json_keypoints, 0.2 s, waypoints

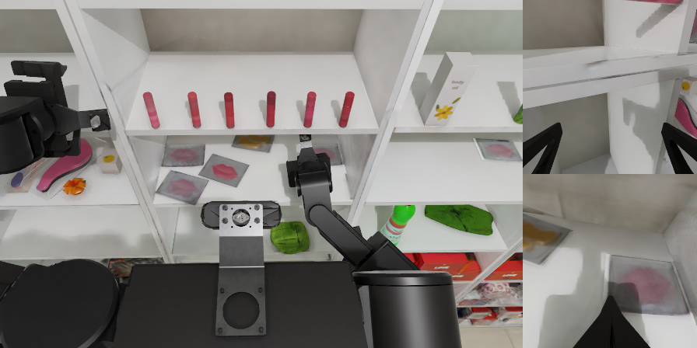R 480 -147 32, 88 -3 -48, 5 -99 15, 0. L 338 294 338, 93 -3 -36, -36 3 -93, 100. Camera -144 -15 715, 65 -2 -76, -2 -100 1
{"right": {"points": [374.8, -144.1, 89.3, 479.6, -137.4, 30.4, 480.6, -157.2, 33.4]}, "left": {"points": [225.6, 297.1, 381.1, 316.3, 295.6, 282.4, 358.9, 292.4, 394.0]}}

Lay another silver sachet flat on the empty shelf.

{"right": {"points": [425.1, -156.3, 90.4, 527.1, -152.3, 26.4, 527.0, -172.2, 28.2]}, "left": {"points": [225.6, 297.1, 381.1, 316.3, 295.6, 282.5, 358.9, 292.4, 393.9]}}
